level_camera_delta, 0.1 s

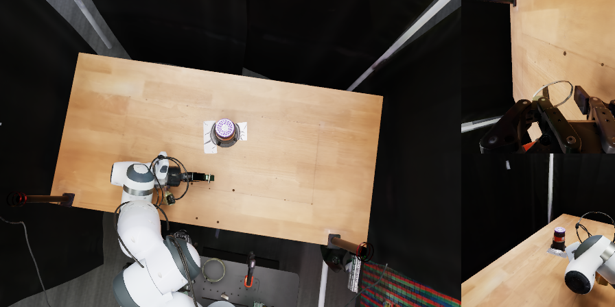R -77 1517 77, 92 39 -3, -39 92 1, 41. Camera 1582, 0 99 11, 100 0 0

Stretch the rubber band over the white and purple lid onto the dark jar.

R500502501500500503499
